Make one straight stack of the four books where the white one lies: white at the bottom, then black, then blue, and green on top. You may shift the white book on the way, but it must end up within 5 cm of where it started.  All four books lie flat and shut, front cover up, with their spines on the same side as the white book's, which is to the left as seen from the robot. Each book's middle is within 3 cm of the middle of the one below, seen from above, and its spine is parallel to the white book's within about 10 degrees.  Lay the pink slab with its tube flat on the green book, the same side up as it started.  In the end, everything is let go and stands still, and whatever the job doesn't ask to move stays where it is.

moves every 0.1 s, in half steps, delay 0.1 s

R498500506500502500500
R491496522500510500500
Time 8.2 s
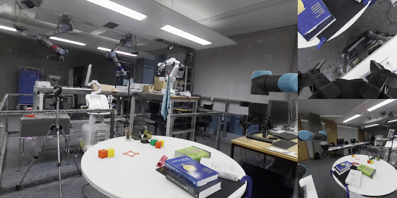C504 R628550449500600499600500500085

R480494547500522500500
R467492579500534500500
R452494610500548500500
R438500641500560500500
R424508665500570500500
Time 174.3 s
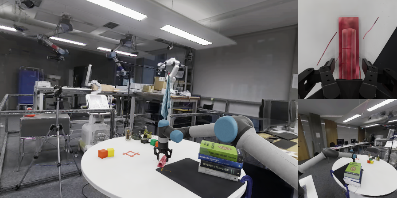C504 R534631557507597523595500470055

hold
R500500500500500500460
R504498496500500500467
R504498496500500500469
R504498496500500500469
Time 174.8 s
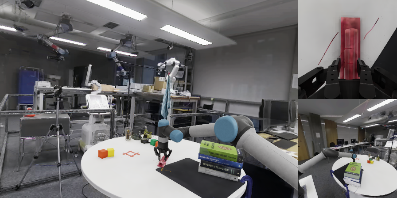C504 R534630557507597523596500471031

R504498498500500500469
R504498498
R504498498
R504498498
R504498498
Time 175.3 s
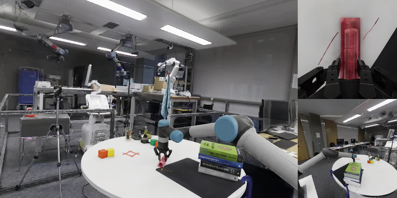C504 R534630557507597524596501471031

R504498498
R504498498
R504498498
R504498498
R504498498
R504498498
R504498498
R504498498
R504498498
R504498498
R504498498
R504498498
R504498498
R504498498498500498518
R504498498498500498518
R504498498498500498518
R502498498498500498518
R502498500500500500514
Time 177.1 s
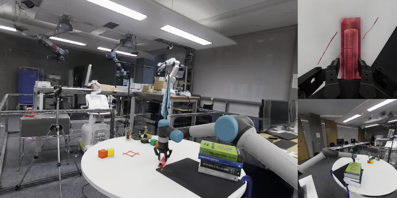C504 R534630557507597523596500471049

hold
hold
hold
hold
hold
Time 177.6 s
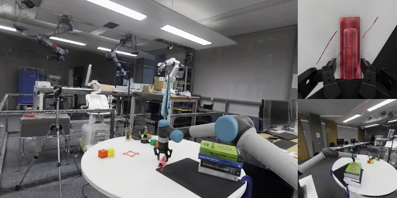C504 R535631557507597523596500471049

R500496502
R500496502
R500492506
R502488508
R502490508
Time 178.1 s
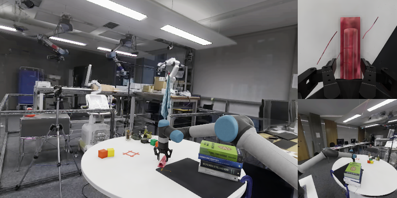C504 R535630557507597523596500471049

R502492508
R502494506
R500494504
R500496502
hold
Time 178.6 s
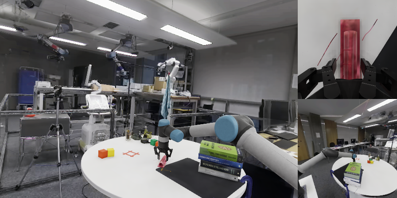C504 R535629558507597523596500471049

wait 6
R502502500
R504502498
R506502498
R508500498
R506500498500500500460
R504500498500500500460
R502500498500500500460
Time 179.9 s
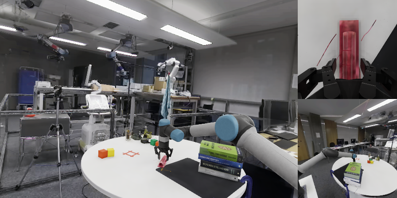C504 R536629558507597523596500471049

hold
R502502500500500500465
R500502500500500500480
R500502500500500500482
R500502500500500500482
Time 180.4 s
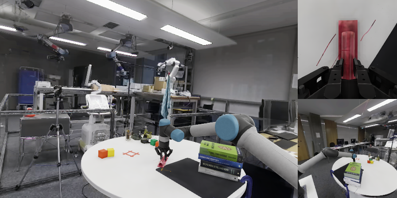C504 R536629557507597523596500471018

R500502500500500500482
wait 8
R500496500
R500488500
R500482500
R500476500
R500464500
R500454500
R500446502
R498442502
R498450502
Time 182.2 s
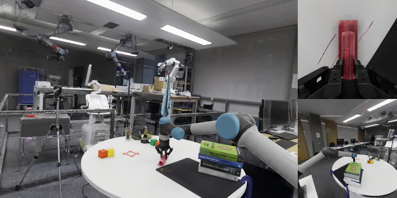C504 R536625557507597523596500471018

R498450502
R498448502
R498444502
R498440502
R498438502
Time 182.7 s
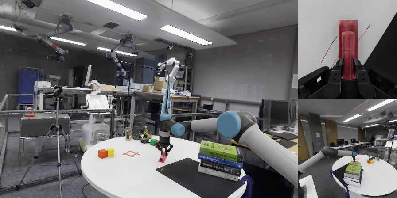C504 R536619557507597523596500471018

R498438502
R498446502
R498458502
R498470502
R498478502
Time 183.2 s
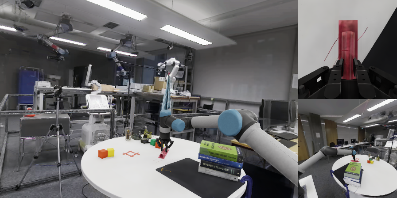C504 R536613557507597523596500471018

R498482502
R498486502
R498490502
R500494500
R500500500
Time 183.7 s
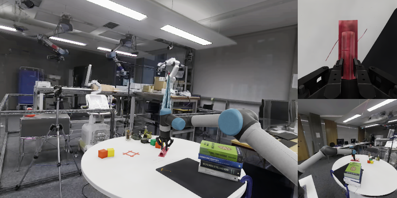C504 R536610558507597523596500471018

hold
R500504500
R500506500
R500506500
R500506500
R500504500
R500504500
R500506498
R508498502498498498490
R530482507496488498490
R563458516492476496490
R597428522490462496490
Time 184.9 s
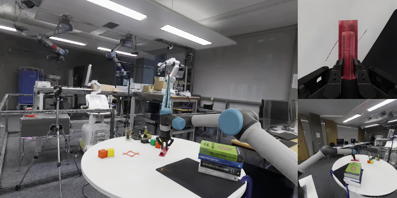C504 R537610558507597523596500472018

R629400525488450496490
R653384522488440498490
R665378516488436498490
R660382508490436500490
R644396500492444500490
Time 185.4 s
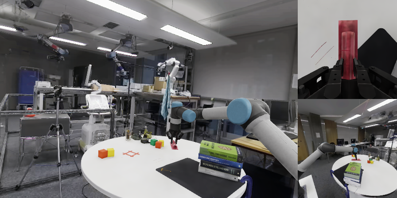C504 R555597561503598518600497497018

R612418496494456502490
R574442495496470500490
R544464494498482500490
R524478495498492500490
R512486498
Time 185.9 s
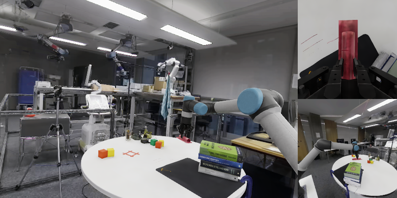C504 R571586562499599515598498519018

R506490498
R504492498
R502492498
R500492498
R500496500
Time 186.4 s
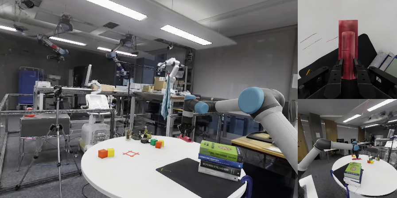C504 R572585561499599515598498520018

hold
hold
R504500500500498500490
R516498499500492500490
R534496497500486502490
R556492492498476502490
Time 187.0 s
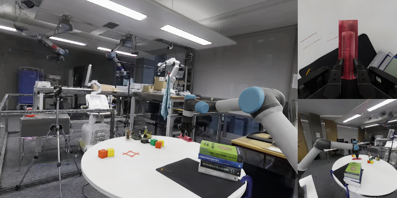C504 R573584561499599515598498521018

R580488487498466502490
R601484482498458502490
R619482473498450504490
R633480465498442504490
R640482454498438506490
